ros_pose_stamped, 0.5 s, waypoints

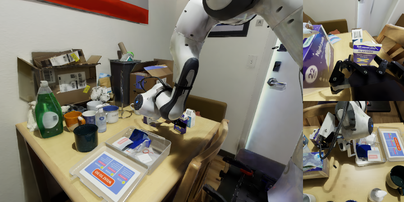R 501 -223 55, -16 -84 -52, -98 20 -2, 90. Camera 127 490 451, 61 -73 -32, -76 -65 5
pose: {position: {x: 0.5008, y: -0.2235, z: 0.0553}, orientation: {x: 0.548, y: -0.680, z: 0.313, w: 0.374}}
gripper: {position: 0.0896}

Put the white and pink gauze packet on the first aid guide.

pose: {position: {x: 0.5011, y: -0.2260, z: 0.0584}, orientation: {x: 0.545, y: -0.677, z: 0.319, w: 0.379}}
